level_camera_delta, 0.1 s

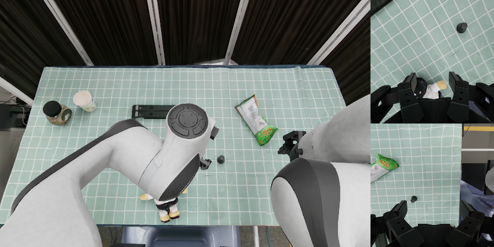R 236 523 84, 0 100 -2, -4 -2 -100, 85. L 0 654 143, 0 100 2, 86 1 -51, 53. Camera 839, -1 93 37, 100 1 0

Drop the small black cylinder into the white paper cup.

L549529517498479499499
